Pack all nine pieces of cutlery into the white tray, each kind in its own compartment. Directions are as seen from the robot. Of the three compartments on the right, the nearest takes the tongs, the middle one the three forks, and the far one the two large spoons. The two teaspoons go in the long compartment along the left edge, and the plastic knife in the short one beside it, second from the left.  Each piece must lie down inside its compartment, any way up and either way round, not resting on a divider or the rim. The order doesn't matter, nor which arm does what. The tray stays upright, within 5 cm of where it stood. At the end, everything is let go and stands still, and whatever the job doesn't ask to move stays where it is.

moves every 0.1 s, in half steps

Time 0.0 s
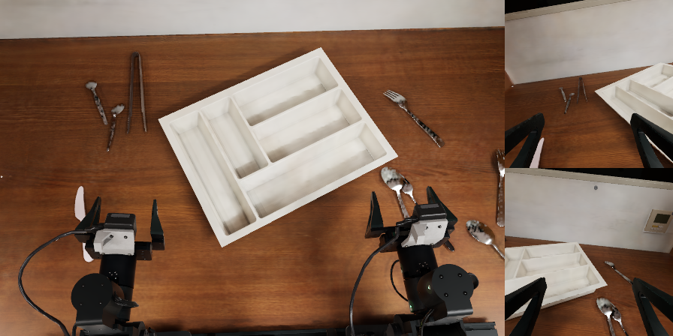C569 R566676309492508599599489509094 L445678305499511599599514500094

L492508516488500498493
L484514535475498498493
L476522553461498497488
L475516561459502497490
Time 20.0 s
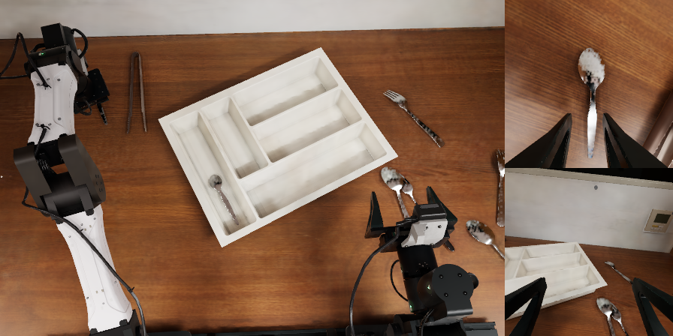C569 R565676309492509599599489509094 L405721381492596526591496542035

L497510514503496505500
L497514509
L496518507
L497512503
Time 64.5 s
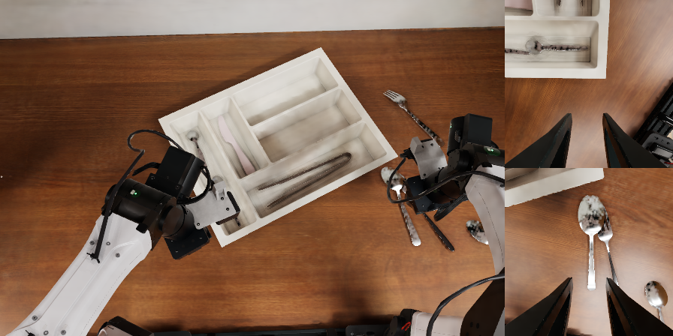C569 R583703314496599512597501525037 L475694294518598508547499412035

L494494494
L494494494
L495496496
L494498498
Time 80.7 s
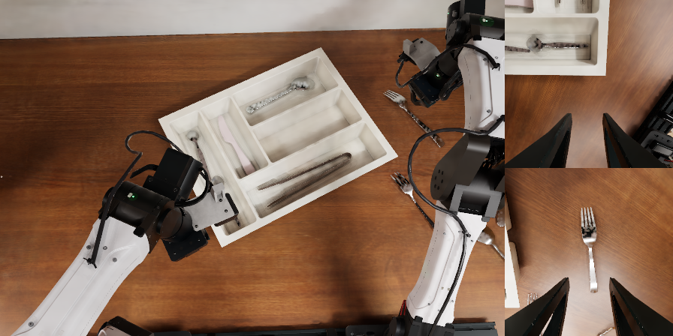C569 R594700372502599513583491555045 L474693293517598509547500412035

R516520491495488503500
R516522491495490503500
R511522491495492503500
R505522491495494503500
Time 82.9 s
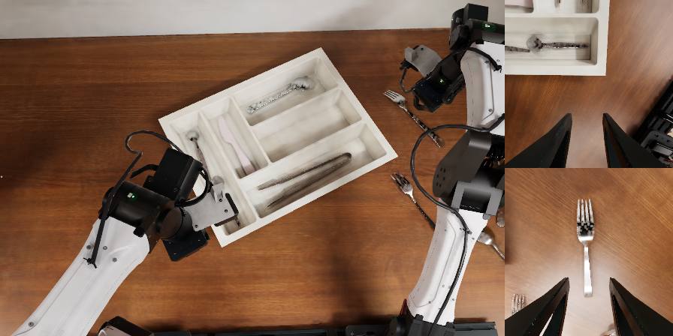C569 R598708372501600510579494561045 L474693293517598509547500412035

R504566508487498500500
R503554505492498499500
R503540505494498500500
R501538503494498500500
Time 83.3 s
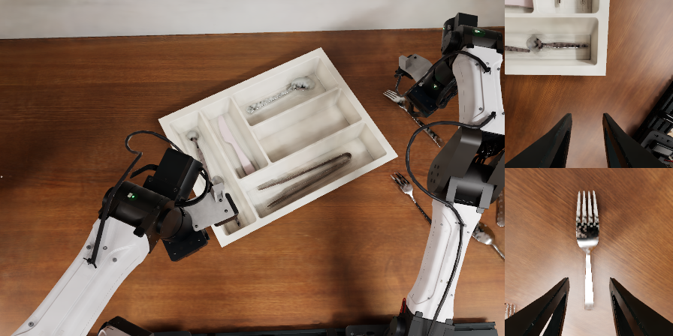C569 R598715372499600505579497561045 L474693293517598509547500412035

R502542501494498500500
R501538498494498500500
R500534500
R500538500
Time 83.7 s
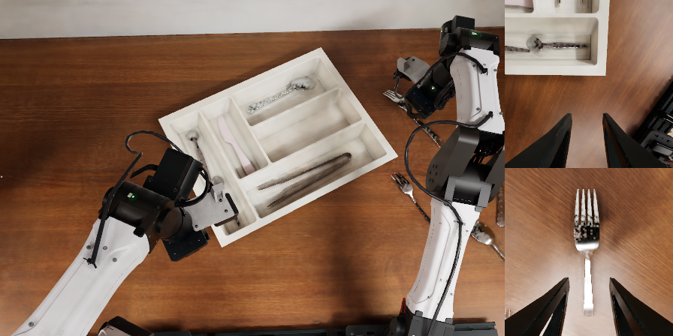C569 R598717373499600505579498562045 L474693293517598509547500412035

R499544497
R498548493494500500500
R497548491492500499500
R497538491492500499500
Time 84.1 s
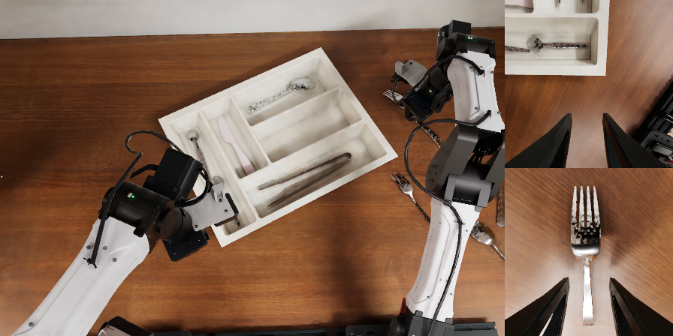C569 R598721373499600504579498562045 L474693293517598509547500412035

R497526495
R497526495494500500500
R498526493494500500500
R498526493494500500500
R498526493494500500500
R497524495
R499516496
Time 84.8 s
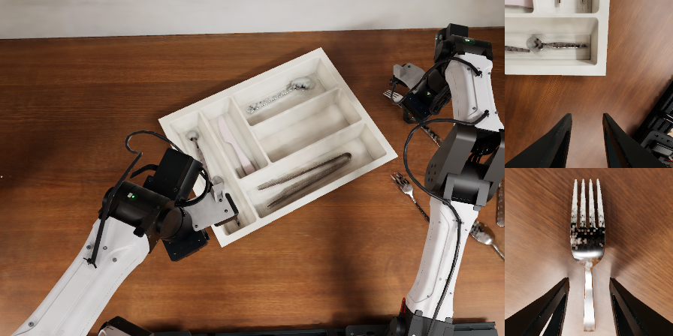C569 R598724372499600502579499562045 L474693293517598509547500412035

R498506499
hold
hold
R500498500501500498460
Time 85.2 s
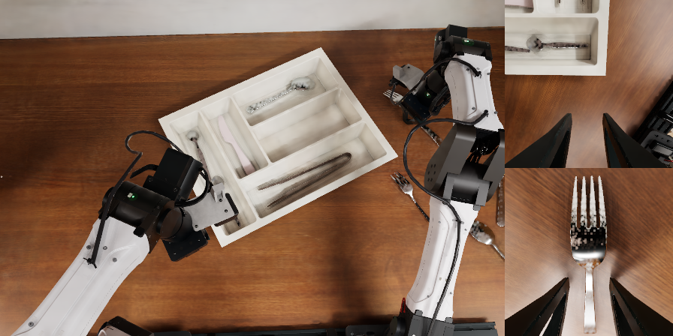C569 R598724372499600502579500562033 L474693293517598509547500412035

R500498500501500498460
R500500500501500498478
R500498500499500497492
R500500500499500497492
R502498501501500498492
R504470501507500498492
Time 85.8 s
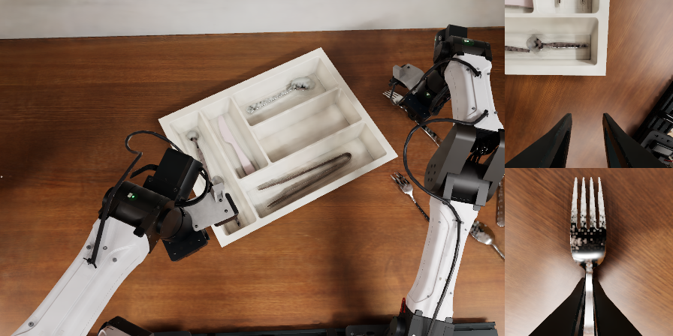C569 R598724372499600502579500562009 L474693293517598509547500412035

R503440503512500496492
R501408504514496496492
R499374510516494495492
R486356516521482494492
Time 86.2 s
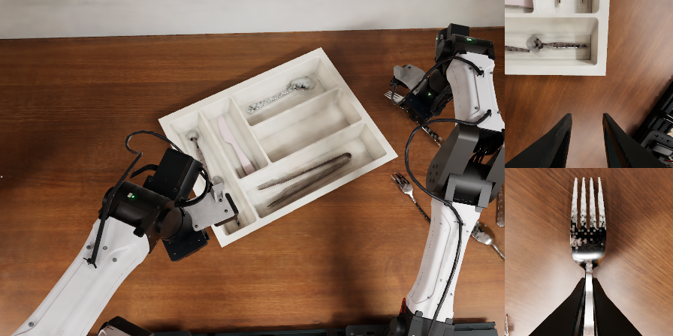C569 R597722370499600501578501562009 L474693293517598509547500412035

R473350525525470494492
R454360518525460494492
R435376512521452494492
R422398501516448495492
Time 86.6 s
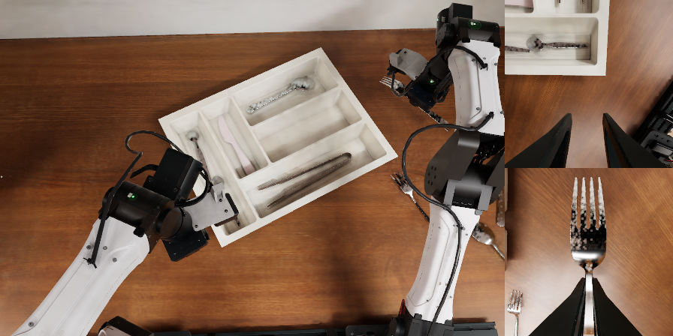C569 R591706372501600508566493575009 L474693293517598509547500412035

R418418492511446498492
R416434486508446496492
R415440488507448498492
R413444488507448498492
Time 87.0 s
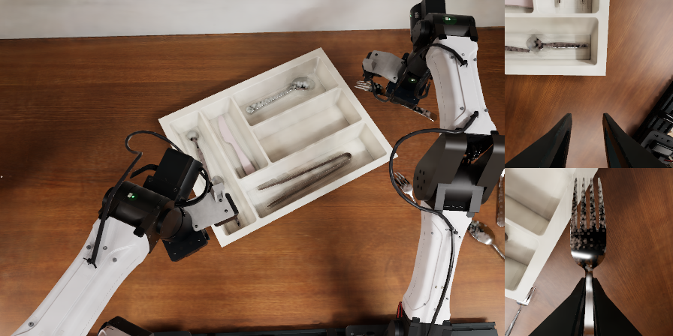C569 R578703371500600508544493590009 L474693293517598509547500412035

R413444488507448498492
R414448486509448499492
R414448486508446501492
R414450486508446501492
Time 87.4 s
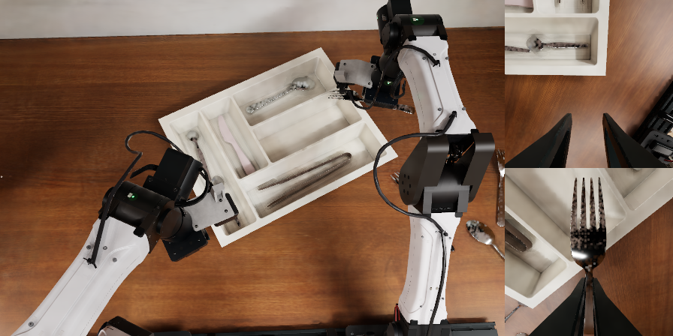C569 R564702369499600506519494598009 L474693293517598509547500412035

R415450490508448501492
R412450492508448501492
R411450493510448501492
R411456500512448502492
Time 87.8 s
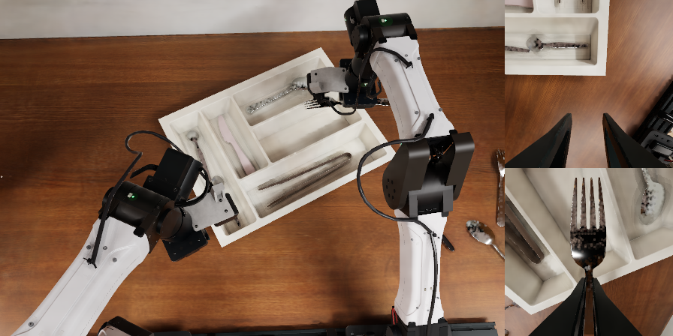C569 R550701367498600506493494600009 L474693293517598509547500412035

R413466496508448501492
R415480495508448503492
R418500493506448502492
R428526488500452500492
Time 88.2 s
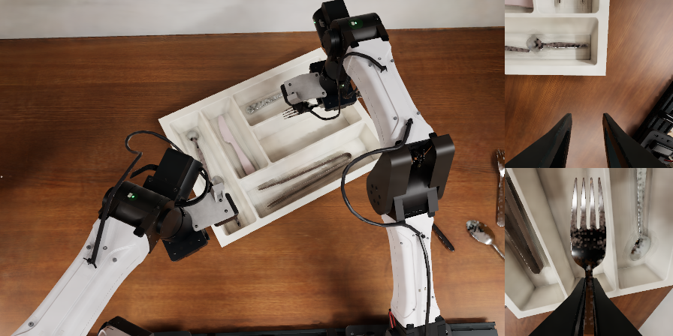C569 R537699366497600508468492594009 L474693293517598509547500412035

R434544488498456499492
R455564489494470500492
R474572489490482499492
R488554492492490499492
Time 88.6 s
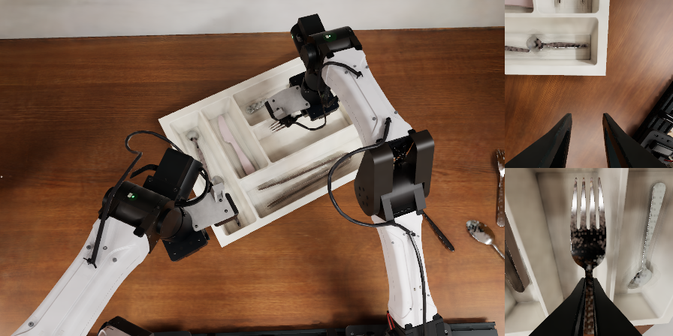C569 R531709365498600505455495589009 L474693293517598509547500412035

R493544496490494499492
R494534498492494499492
R492530504493496502492
R492516506
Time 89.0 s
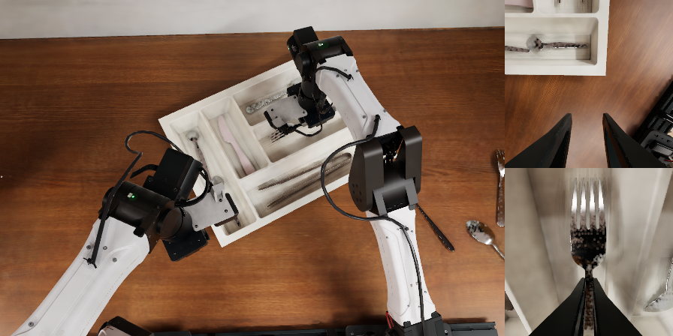C569 R531718364500600499455501589009 L474693293517598509547500412035

R491502508499496504492
R491494508
R494496506
R496500505
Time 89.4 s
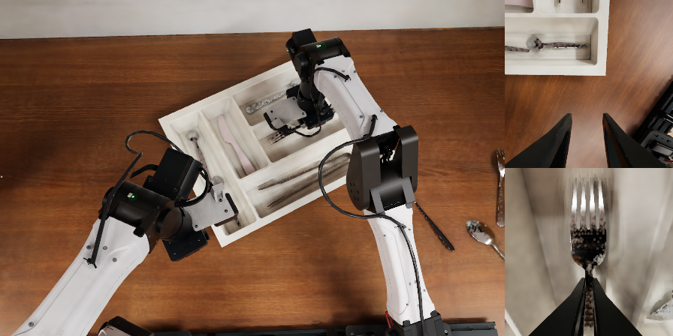C569 R531720365500600498454502589009 L474693293517598509547500412035

R497504501
R498510499499498504492
R497504497
hold
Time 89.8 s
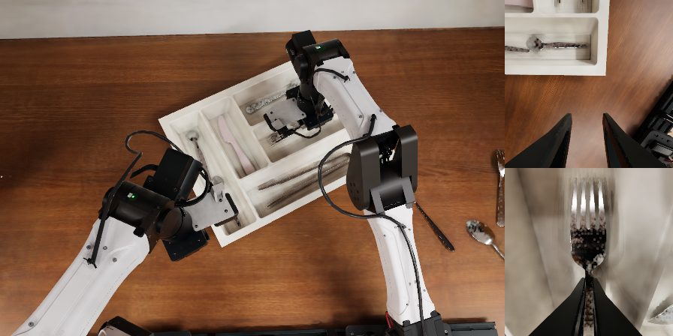C569 R531721365500600498454502589009 L474693293517598509547500412035

hold
hold
hold
hold
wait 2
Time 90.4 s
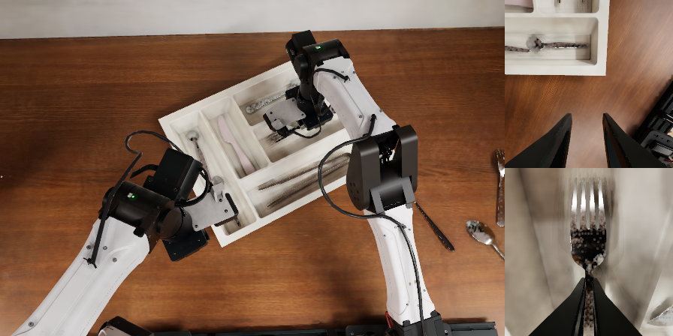C569 R531721364499600498453502588009 L474693293517598509547500412035

hold
hold
hold
hold
R502500501501500498514
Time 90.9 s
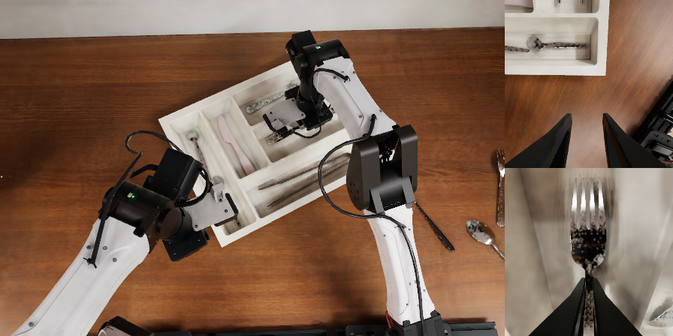C569 R530721364498600497453502588010 L474693293517598509547500412035

R502500501501500498512
R502500501501500498509
hold
hold
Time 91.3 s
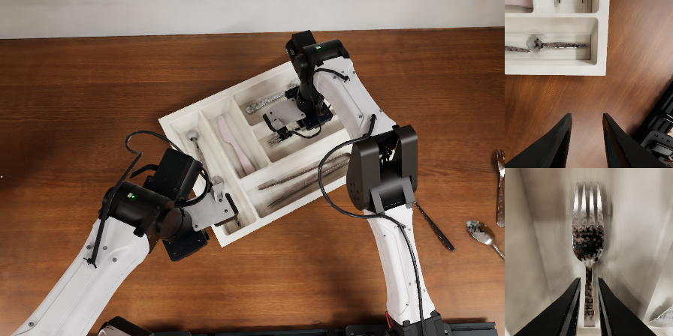C569 R530721364498600497453502588020 L474693293517598509547500412035

hold
R502468501506500500500
R501438503514500503500
R501400503516502503500
R499354508521502505500
R511344506521508505500
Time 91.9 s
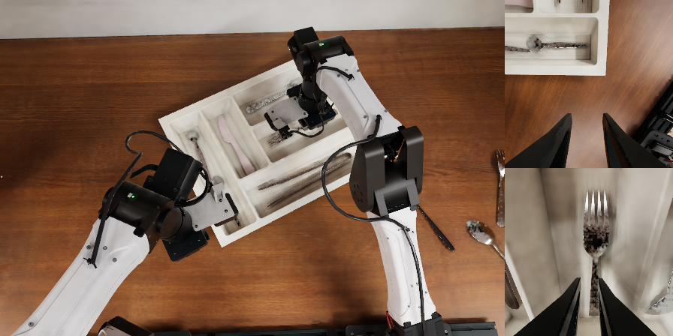C569 R531714363498600498453501588020 L474693293517598509547500412035

R521354501521514505500
R544384483516522503506
R561410468510530501506
R572438455503534499507
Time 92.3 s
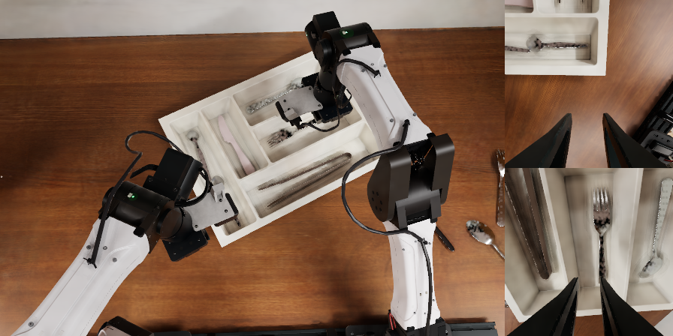C569 R538701359497600502461497592026 L474693293517598509547500412035

R572454455501534498500
R571462452503534499506
R571464452505534497500
R571464452507534498506
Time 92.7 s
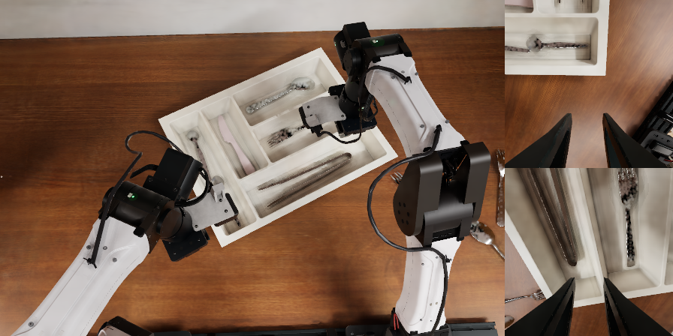C569 R549700350499600499476501597033 L474693293517598509547500412035

R571464452507534498500
R572466450507534498505
R572470450505534497500
R570472450505534497506
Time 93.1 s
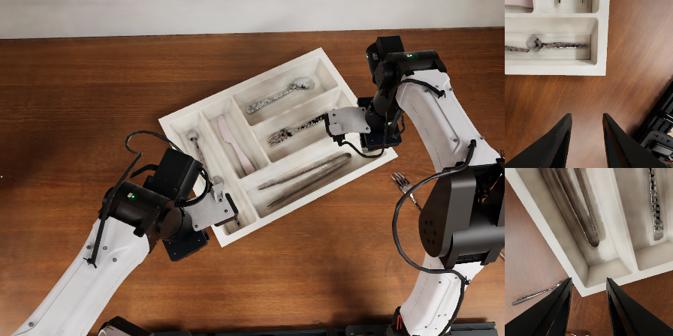C569 R561698342499600498493502600039 L474693293517598509547500412035

R570472450505534497505
R570474450506534496506
R569474452506534496500
R569476452506532496506
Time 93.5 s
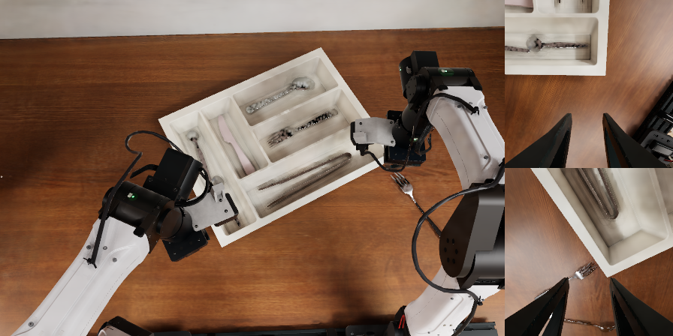C569 R572698333499600496510504599047 L474693293517598509547500412035

R570480450506532496500
R570482450506532496505
R570482450506532496500
R570484450506532496505
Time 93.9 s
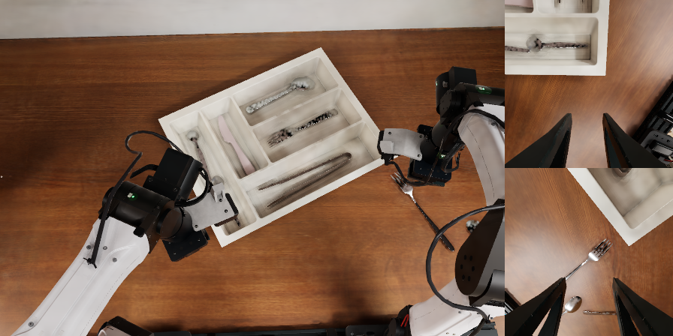C569 R584698324500600495527505596053 L474693293517598509547500412035

R570486450506530496500
R568490449506530496500
R568492449506530496500
R566494448506530496500
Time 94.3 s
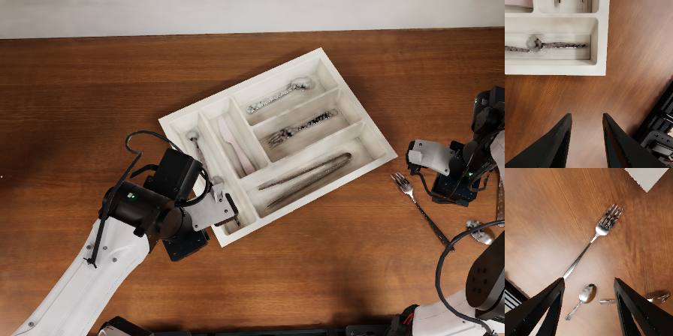C569 R596698316499600495543505590055 L474693293517598509547500412035

R566496448504528493500
R566496448504528493500
R567498446504528493500
R567498446504526493500
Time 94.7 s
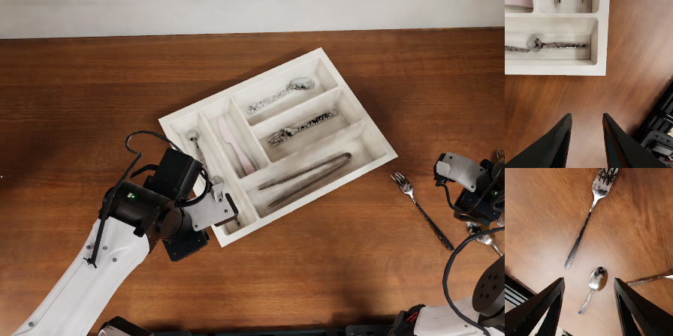C569 R607700308499600495559505581055 L474693293517598509547500412035

R567496446502526494500
R566496448502524494500
R566498448503524492500
R561502451502522494500
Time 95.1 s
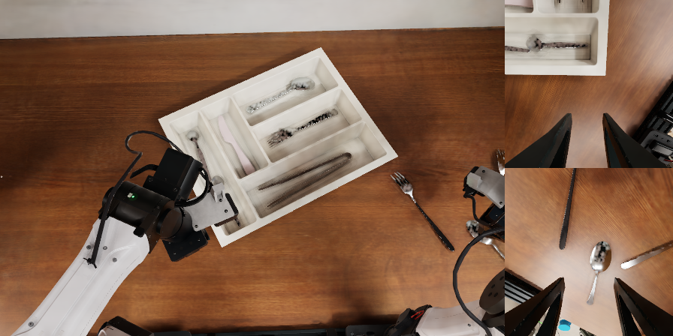C569 R619701299500600496571503570055 L474693293517598509547500412035

R551502456501518496500
R542502463499514496500
R525502477499508497500
R519504481
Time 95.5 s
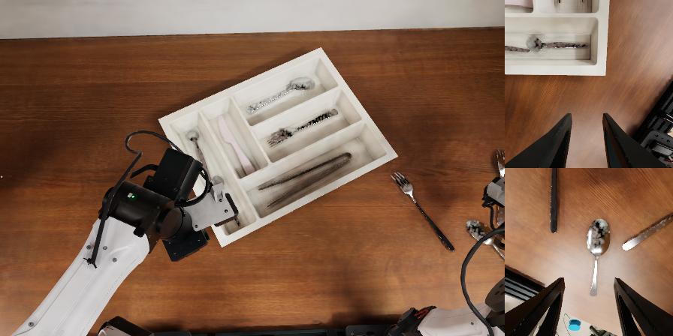C569 R625702294500600496577503564055 L474693293517598509547500412035

R521502482499502497500
R523502482
R522500486501502496500
R519500487
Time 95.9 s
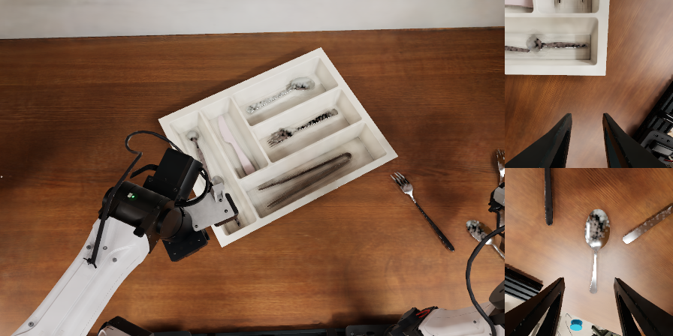C569 R628703292500600496578503562055 L474693293517598509547500412035

R517498487
R517500487499502497500
R516500489
R513498492
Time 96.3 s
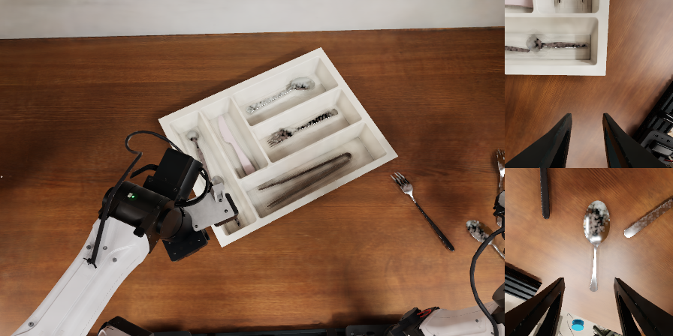C569 R630704290499600495579503561055 L474693293517598509547500412035

R511494498
R508492501
R508492501
R508492501
R508492501
R508492501
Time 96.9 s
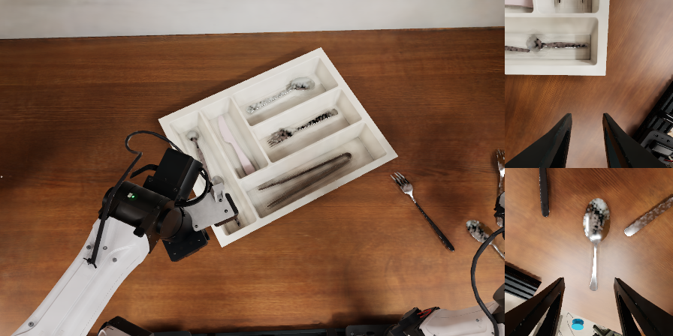C569 R630704289500600495579503562055 L474693293517598509547500412035

R508492501
R506494502
R505494504
R503494503
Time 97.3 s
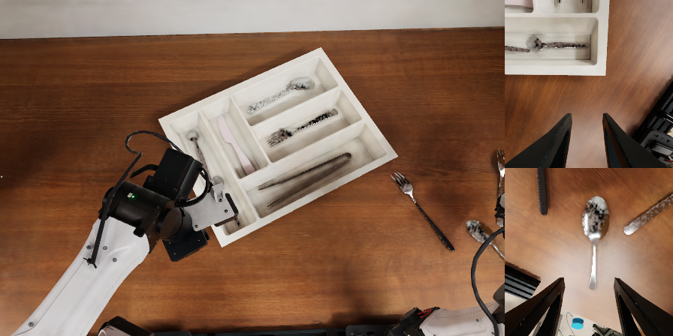C569 R631704289500600495579503562055 L474693293517598509547500412035

R503494503
R503494503
R503494503
R502496501
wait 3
R501516498
R504534495
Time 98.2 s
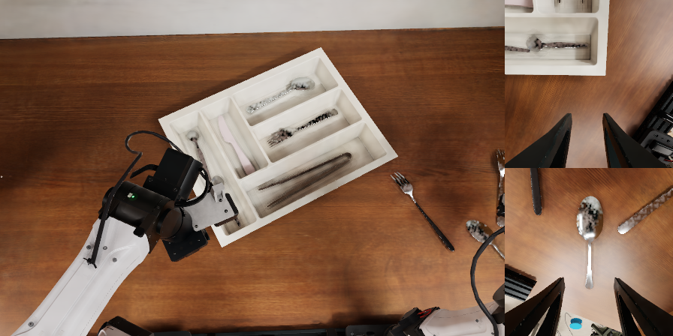C569 R633703291504600497579499562055 L474693293517598509547500412035

R499560489
R486580478495502509500
R478576478491500514500
R474574477490500516500
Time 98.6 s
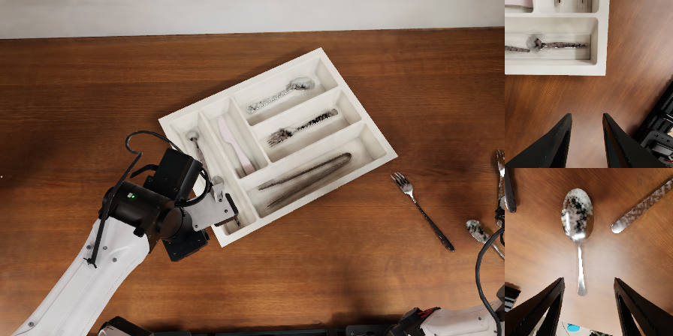C569 R635710291507600500579495561055 L474693293517598509547500412035

R477570482491500514500
R475568479491500514500
R474564478491500514500
R474554478491500514500
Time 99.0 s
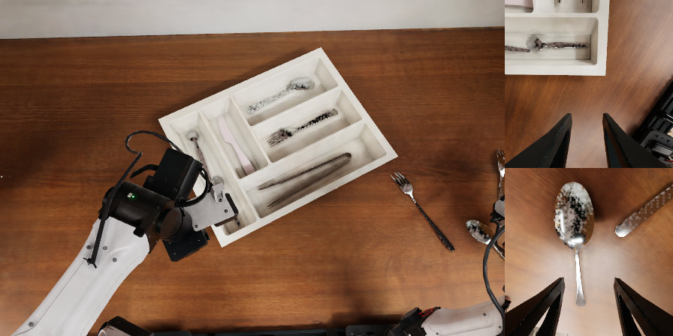C569 R636715291507600499579495561055 L474693293517598509547500412035

R475550481491500514500
R476550483492500512500
R476550483492500512500
R474550483491500514500
